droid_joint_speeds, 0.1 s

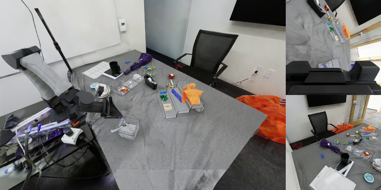R joints -59 97 41 20 -36 -80, 274 -335 121, 84 -26 -47, 21 -64 74, 50. Camera 192 -728 610, 39 62 -67, 81 -58 -6

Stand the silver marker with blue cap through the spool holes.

[0.00, 0.00, -0.01, 0.02, -0.01, -0.01, 0.33]
